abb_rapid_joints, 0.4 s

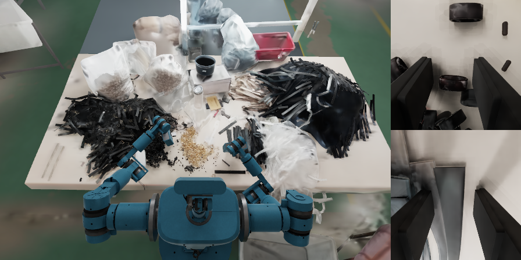R joints 130 -95 52 82 12 -103 36, 514 -240 15, 26 3 -96, -9 100 0, 31. L joints -129 -94 134 -70 -30 90 30, 583 179 16, 6 -20 -98, -96 -29 0, 31. Camera -148 22 1396, 51 -1 -86, 1 -100 1
T_ROB_R: MoveAbsJ [129.5,-95.4,51.7,82.0,12.2,-103.5,35.6], vmax, fine, tool0;
T_ROB_R: g_MoveTo 31.0;
T_ROB_L: MoveAbsJ [-128.9,-94.2,134.1,-69.5,-29.7,90.3,29.6], vmax, fine, tool0;
T_ROB_L: g_MoveTo 31.3;

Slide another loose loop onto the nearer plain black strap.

T_ROB_R: MoveAbsJ [129.6,-95.3,51.5,82.1,12.4,-103.4,35.6], vmax, fine, tool0;
T_ROB_R: g_MoveTo 6.9;
T_ROB_L: MoveAbsJ [-128.8,-94.2,134.0,-69.7,-29.5,90.4,29.2], vmax, fine, tool0;
T_ROB_L: g_MoveTo 14.3;
